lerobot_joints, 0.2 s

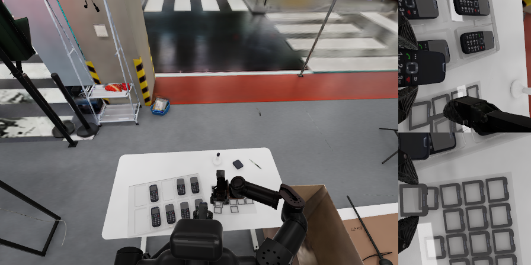R joints -71 -46 89 -105 -153 23 -79, 384 -143 89, 2 -4 -100, -11 -99 4, 47. L joints -3 14 -52 -120 51 41 72, 352 -45 62, 71 -7 -70, -10 -100 1, 54. Camera -55 1 1279, 65 -2 -76, -3 -100 1
{"right_j1.pos": -71.0, "right_j2.pos": -46.0, "right_j3.pos": 88.5, "right_j4.pos": -104.8, "right_j5.pos": -153.3, "right_j6.pos": 22.5, "right_j7.pos": -79.1, "right_grip.pos": 50, "left_j1.pos": -3.2, "left_j2.pos": 14.3, "left_j3.pos": -51.8, "left_j4.pos": -120.4, "left_j5.pos": 51.3, "left_j6.pos": 41.1, "left_j7.pos": 72.4, "left_grip.pos": 57}

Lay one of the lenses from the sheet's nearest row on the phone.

{"right_j1.pos": -70.4, "right_j2.pos": -39.1, "right_j3.pos": 88.3, "right_j4.pos": -104.0, "right_j5.pos": -153.8, "right_j6.pos": 16.2, "right_j7.pos": -81.5, "right_grip.pos": 39, "left_j1.pos": -3.2, "left_j2.pos": 14.3, "left_j3.pos": -51.8, "left_j4.pos": -120.4, "left_j5.pos": 51.3, "left_j6.pos": 41.1, "left_j7.pos": 72.4, "left_grip.pos": 32}
